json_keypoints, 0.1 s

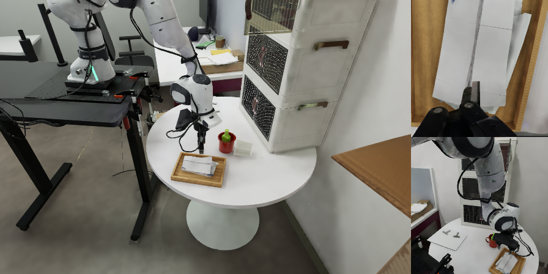R 539 -267 107, 1 0 -100, 0 100 0, 66. Camera 607 -1105 830, -5 78 -62, 100 7 1
{"arm": {"points": [537.5, -266.6, 227.1, 538.9, -310.0, 107.2, 539.3, -223.5, 107.1]}}

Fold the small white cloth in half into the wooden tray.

{"arm": {"points": [514.6, -259.3, 303.5, 513.8, -312.0, 183.2, 514.1, -205.2, 183.8]}}
